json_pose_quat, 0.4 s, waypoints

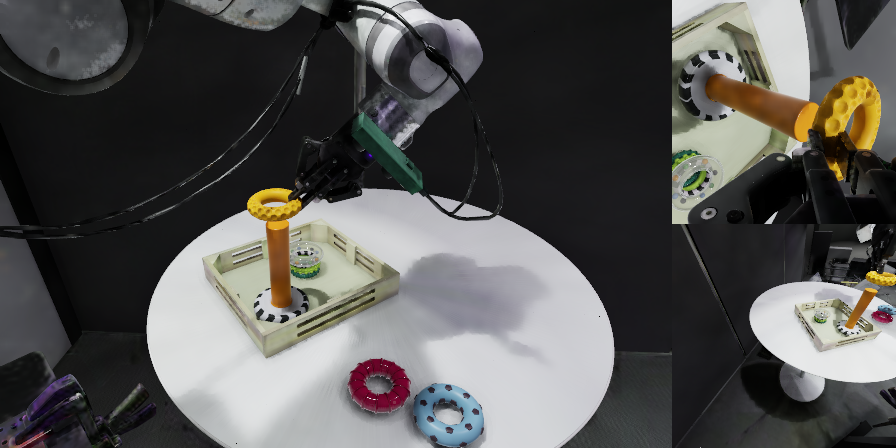R 580 23 242, -57 46 -69, -58 37 72, 16. Camera 183 -475 548, 61 63 -49, 72 -70 -1
{"arm": {"position": [0.580, 0.023, 0.242], "rotation": [0.157, 0.427, -0.813, -0.363], "gripper": 0.016}}

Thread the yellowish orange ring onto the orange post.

{"arm": {"position": [0.588, 0.031, 0.234], "rotation": [0.186, 0.465, -0.795, -0.342], "gripper": 0.000}}
